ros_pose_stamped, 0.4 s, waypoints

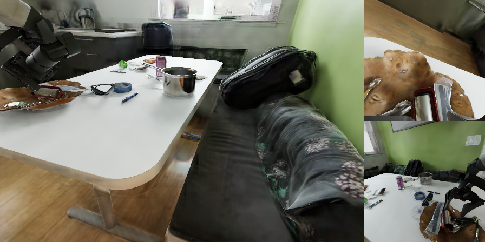R 337 270 97, -23 87 -43, 80 43 42, 74. Camera 190 -508 299, 68 55 -48, 65 -76 4
pose: {position: {x: 0.3370, y: 0.2702, z: 0.0970}, orientation: {x: -0.338, y: -0.776, z: -0.416, w: 0.331}}
gripper: {position: 0.0740}

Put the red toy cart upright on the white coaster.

pose: {position: {x: 0.3377, y: 0.3132, z: 0.0642}, orientation: {x: -0.296, y: -0.791, z: -0.434, w: 0.314}}
